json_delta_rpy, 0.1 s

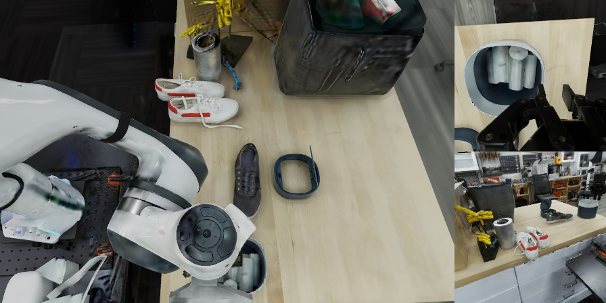R 437 -184 160, -6 1 -100, -100 8 6, 30. Camera 481 -261 845, 2 46 -89, 100 -6 -1

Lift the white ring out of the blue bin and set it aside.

{"arm": {"position": {"x": -0.1, "y": -0.3, "z": -4.7}, "rotation": {"roll": -0.1, "pitch": 0.1, "yaw": -0.1}, "grip": 0.34}}
